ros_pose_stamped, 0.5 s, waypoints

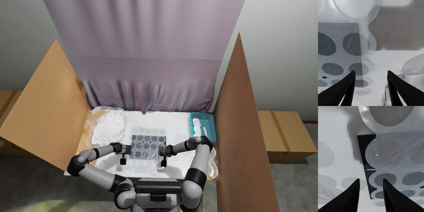R 348 -59 51, 25 -1 -97, 11 99 2, 33. L 357 246 66, 27 0 -96, 3 100 0, 46. Camera -103 13 1387, 56 -2 -83, 0 -100 2
right_pose: {position: {x: 0.3483, y: -0.0594, z: 0.0515}, orientation: {x: 0.055, y: 0.990, z: 0.003, w: 0.127}}
right_gripper: {position: 0.0329}
left_pose: {position: {x: 0.3571, y: 0.2458, z: 0.0663}, orientation: {x: 0.013, y: 0.991, z: 0.001, w: 0.135}}
left_gripper: {position: 0.0458}

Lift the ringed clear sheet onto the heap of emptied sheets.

right_pose: {position: {x: 0.3401, y: -0.0561, z: 0.0450}, orientation: {x: 0.016, y: 0.991, z: -0.002, w: 0.131}}
right_gripper: {position: 0.0346}
left_pose: {position: {x: 0.3557, y: 0.2461, z: 0.0469}, orientation: {x: 0.012, y: 0.991, z: 0.000, w: 0.136}}
left_gripper: {position: 0.0457}
